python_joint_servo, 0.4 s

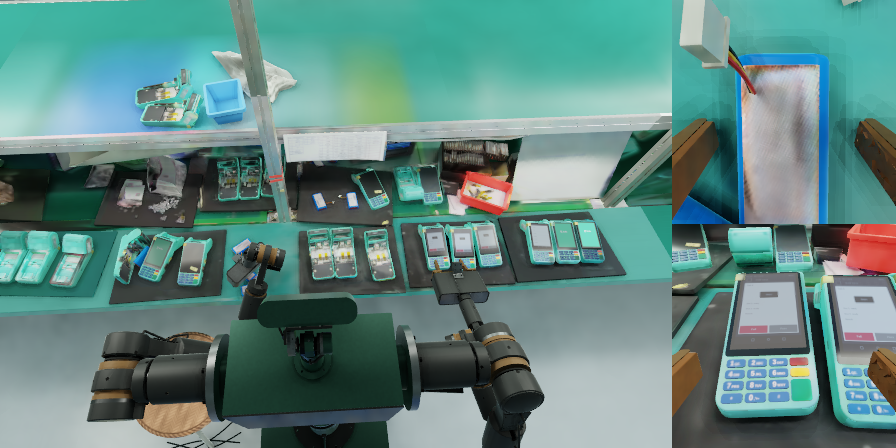R joints 69 -86 69 136 -27 -49 -157, 357 -422 85, 93 1 -36, 1 -100 0, 72. L joints -94 -126 135 -111 57 128 -58, 393 233 18, 24 25 -94, 73 -68 0, 58. Camera -166 -34 1179, 53 -3 -85, -5 -100 0
right.servo_j([1.196, -1.500, 1.207, 2.377, -0.475, -0.855, -2.744])
right.gripper.move(0.072)
left.servo_j([-1.639, -2.196, 2.361, -1.938, 0.988, 2.231, -1.015])
left.gripper.move(0.058)

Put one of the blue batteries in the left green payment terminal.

left.servo_j([-1.639, -2.196, 2.361, -1.937, 0.989, 2.231, -1.018])
left.gripper.move(0.026)
